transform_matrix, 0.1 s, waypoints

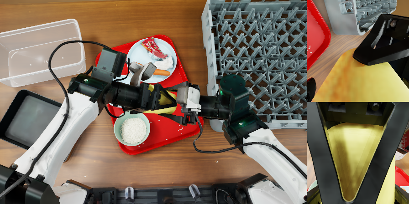R 252 -6 220, 20 96 -21, 97 -17 17, 66. L 246 0 215, -10 -84 -53, -16 -51 85, 93. Camera 40 23 891, 30 0 -95, -3 -100 -1
right matrix: -0.127 0.971 0.200 0.252 0.235 -0.166 0.958 -0.006 0.964 0.169 -0.207 0.220; gripper: 0.066
left matrix: 0.983 -0.157 -0.099 0.246 -0.167 -0.510 -0.844 0.000 0.082 0.846 -0.528 0.215; gripper: 0.093

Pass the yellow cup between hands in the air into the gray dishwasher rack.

right matrix: -0.130 0.970 0.207 0.248 0.236 -0.173 0.956 -0.010 0.963 0.173 -0.206 0.211; gripper: 0.026
left matrix: 0.983 -0.162 -0.087 0.250 -0.159 -0.512 -0.844 0.030 0.092 0.844 -0.528 0.233; gripper: 0.095
